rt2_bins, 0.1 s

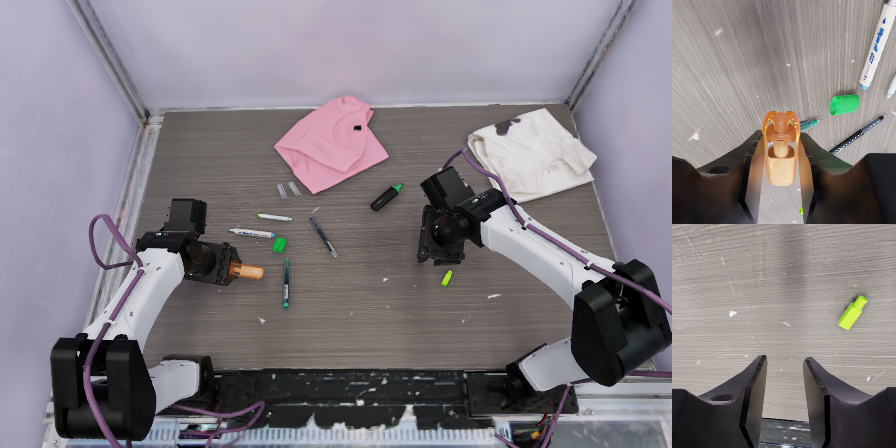R 252 -145 100, 31 14 -94, -12 -98 -18, 30. L 240 259 83, 31 -1 -95, 94 -17 31, 25. Camera -159 15 966, 49 3 -87, 0 -100 -3

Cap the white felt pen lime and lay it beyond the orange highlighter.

0 128 122 123 126 135 115 166 128 135 122 129 136 135 255
